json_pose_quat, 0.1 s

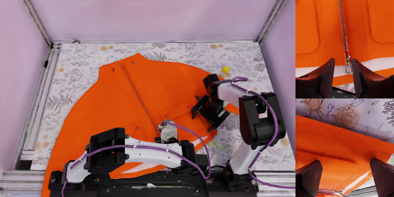R 252 -221 21, -1 2 -100, -69 -73 -1, 81. L 122 -48 69, 70 23 -67, 29 -96 -3, 29. Camera -173 0 971, 50 2 -86, 1 -100 -2
{"right": {"position": [0.252, -0.221, 0.021], "rotation": [0.009, -0.929, 0.370, 0.011], "gripper": 0.081}, "left": {"position": [0.122, -0.048, 0.069], "rotation": [0.072, -0.906, -0.131, -0.397], "gripper": 0.029}}

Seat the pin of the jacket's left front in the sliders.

{"right": {"position": [0.253, -0.223, 0.009], "rotation": [0.003, -0.925, 0.379, 0.007], "gripper": 0.080}, "left": {"position": [0.119, -0.027, 0.064], "rotation": [0.042, -0.958, -0.167, -0.230], "gripper": 0.000}}
